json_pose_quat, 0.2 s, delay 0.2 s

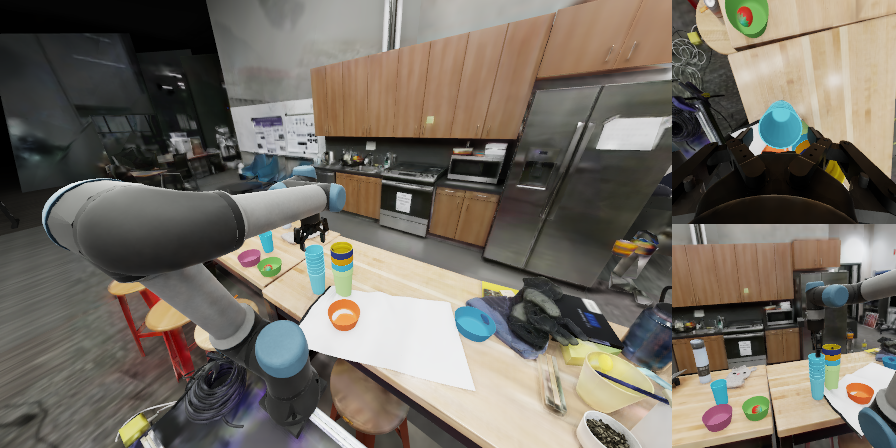R 352 166 238, 0 0 -100, 95 -30 0, 85. Camera -202 -306 678, 75 49 -44, 52 -85 -5
{"arm": {"position": [0.352, 0.166, 0.238], "rotation": [0.002, 0.807, 0.590, 0.002], "gripper": 0.085}}

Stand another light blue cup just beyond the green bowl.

{"arm": {"position": [0.353, 0.166, 0.219], "rotation": [0.001, 0.808, 0.590, 0.000]}}
